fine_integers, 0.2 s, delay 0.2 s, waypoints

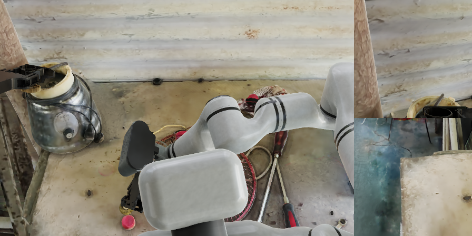R 257 106 90, 10 55 -83, 98 -19 -1, 5. L 513 295 250, 80 -34 -49, -39 -92 1, 43. Camera -149 60 812, 65 -10 -75, -15 -99 0
25706,10612,8979,-20803,-17089,-6268,485,51287,29484,25018,25001,-5000,14550,4339

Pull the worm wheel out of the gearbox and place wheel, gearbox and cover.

25141,10687,6138,-20718,-17114,-6274,0,55815,28290,25233,24988,-5019,14675,0
